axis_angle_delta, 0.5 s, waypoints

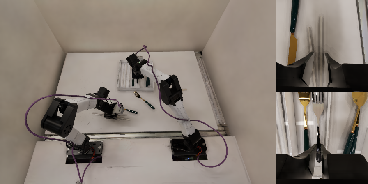R 485 -15 51, 53 -1 -85, -2 -100 0, 11. L 196 128 25, -13 -67 -73, -98 20 -1, 23. Camera -186 10 954, 52 -2 -86, -3 -100 1

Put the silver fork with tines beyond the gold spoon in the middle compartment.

right position: 1.3 0.6 -0.9; rotation: 0.13 -0.93 -0.35 5.6; gripper: 0.0
left position: -0.4 0.2 -0.6; rotation: 0.36 0.93 0.00 1.1; gripper: 2.3
